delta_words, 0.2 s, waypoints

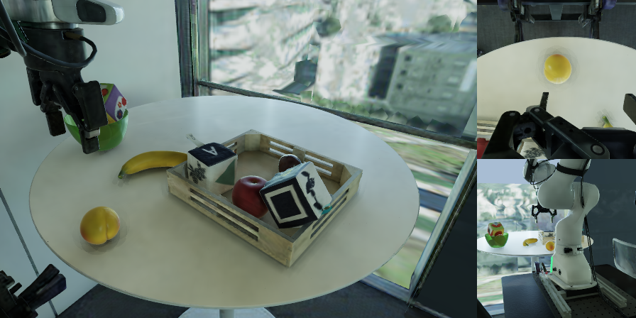R -244 214 409, -4 100 -4, -82 -1 58, 88. Camera 382, 1 50 87, 100 -3 0

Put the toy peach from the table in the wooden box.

R right 14 down 23 near 21 tipaway 2 cw 1 tipright 2
